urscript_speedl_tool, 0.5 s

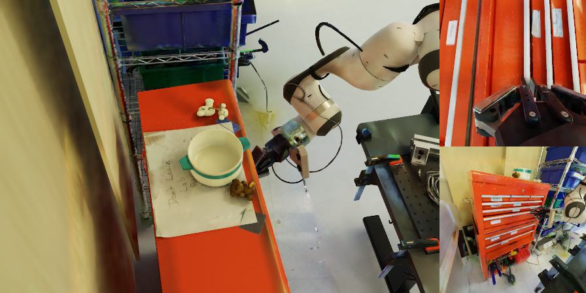R 65 1206 761, -78 18 -60, -18 -98 -6, 14. Camera 1296, 0 81 58, 100 0 0

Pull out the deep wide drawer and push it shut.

speedl(in_tool([0.010, -0.004, -0.018, 0.00, -0.01, 0.00]), a=5)
rq_move(255)
